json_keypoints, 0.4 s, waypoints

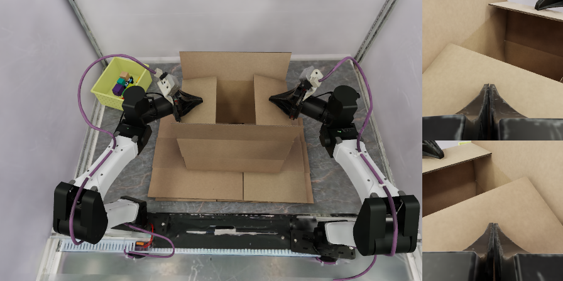R 353 -99 295, 43 90 -1, 90 -43 0, 0. L 331 125 286, 55 -84 -1, -84 -55 -1, 0. Camera -166 -6 977, 46 10 -88, 13 -99 -4
{"right": {"points": [301.5, -207.4, 295.6, 343.8, -94.7, 294.8, 361.9, -103.2, 294.8]}, "left": {"points": [265.0, 225.7, 288.0, 322.2, 119.8, 286.4, 339.0, 130.7, 286.6]}}

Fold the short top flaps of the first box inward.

{"right": {"points": [296.9, -202.0, 277.8, 337.0, -88.5, 276.1, 355.3, -96.7, 275.9]}, "left": {"points": [267.4, 223.9, 276.1, 322.8, 117.0, 273.2, 339.7, 127.6, 273.0]}}
